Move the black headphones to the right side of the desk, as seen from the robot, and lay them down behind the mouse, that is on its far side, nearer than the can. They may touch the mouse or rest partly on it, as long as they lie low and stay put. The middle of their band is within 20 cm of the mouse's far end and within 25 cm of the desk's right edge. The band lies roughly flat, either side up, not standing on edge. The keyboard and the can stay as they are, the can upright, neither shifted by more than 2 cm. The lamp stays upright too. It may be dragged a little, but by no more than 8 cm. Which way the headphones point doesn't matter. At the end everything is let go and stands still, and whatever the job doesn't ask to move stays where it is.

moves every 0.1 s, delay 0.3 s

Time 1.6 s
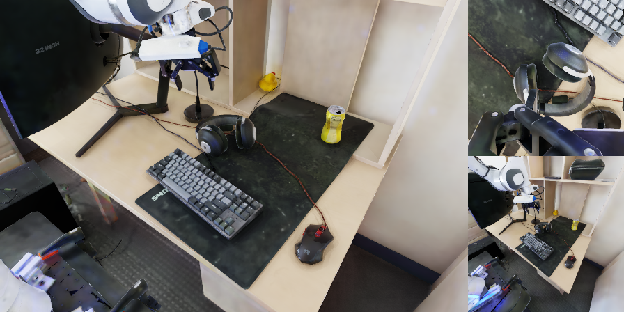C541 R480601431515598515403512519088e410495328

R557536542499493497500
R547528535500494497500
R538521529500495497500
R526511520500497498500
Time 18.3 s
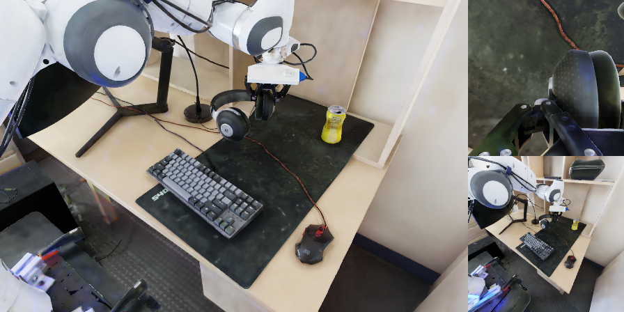C541 R525625455497598518400496508051e447535357

R498495496
R498499499
R499502500
R500503501
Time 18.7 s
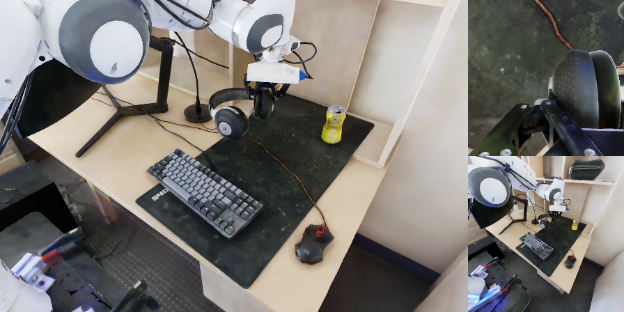C541 R524623454496598518400494508051e447534356

R501503501
R502501502
R503500502
R503500502
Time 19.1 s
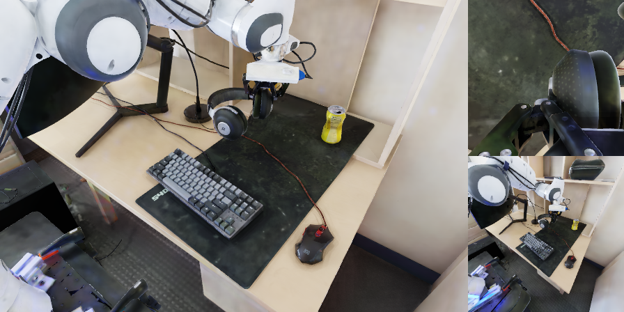C541 R523623453495598518400494507051e446533355

R503500502
R503500502
R503500502
R503500502
R503500502
R503500502
R503500502
R502501502
R502502502
R501502502
R501502502
R501502502
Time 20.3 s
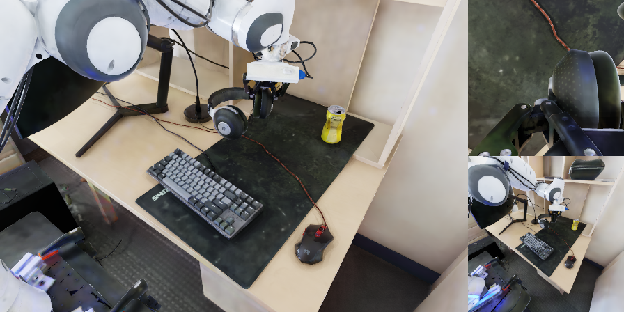C541 R524623454496598518400494508051e446533355

R501501501
hold
hold
hold
hold
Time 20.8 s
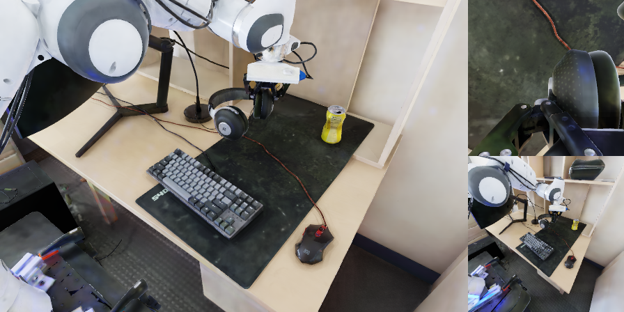C541 R524623454496598518400494508051e447533355

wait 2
R503500490499508499490
R507499480498516498490
R510498471497523498490
R508497463497526498490
R505494459497528498490
R503492457496528497490
